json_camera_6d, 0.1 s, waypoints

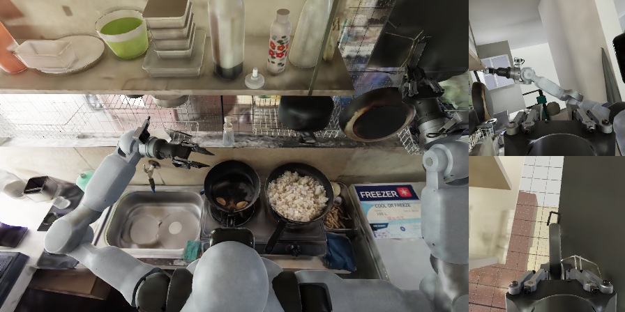R 514 -262 646, -5 -94 34, 99 -9 -11, 19. L -79 12 691, 93 20 -32, -32 86 -40, 39. Camera 1174, -2 -64 -76
{"right": {"position": [0.514, -0.262, 0.646], "rotation": [-0.138, -0.334, -0.932, 0.989, -0.093, -0.114], "gripper": 0.019}, "left": {"position": [-0.079, 0.012, 0.691], "rotation": [-0.196, -0.475, -0.858, -0.324, 0.857, -0.401], "gripper": 0.039}}

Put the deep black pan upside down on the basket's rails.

{"right": {"position": [0.514, -0.275, 0.659], "rotation": [-0.154, -0.332, -0.931, 0.987, -0.097, -0.128], "gripper": 0.000}, "left": {"position": [-0.079, 0.012, 0.691], "rotation": [-0.195, -0.481, -0.855, -0.320, 0.855, -0.408], "gripper": 0.040}}
